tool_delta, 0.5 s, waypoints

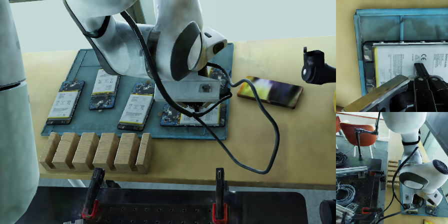R -58 690 581, 0 100 0, -99 0 16, 0. Camera 714, -14 75 64, 98 19 0

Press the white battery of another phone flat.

R450511470500500500499
